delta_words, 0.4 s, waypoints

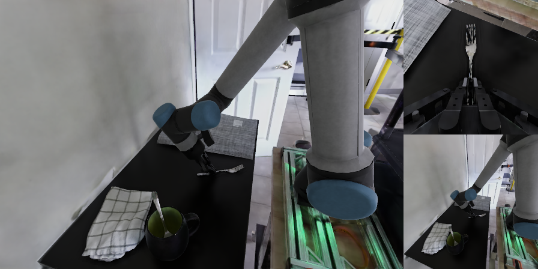R 23 509 551, 49 87 9, 18 0 -98, 8. Camera 533, -1 54 84, 100 3 0

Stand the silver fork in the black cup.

R left 21 up 132 near 52 tipnear 3 tipleft 17 close 8
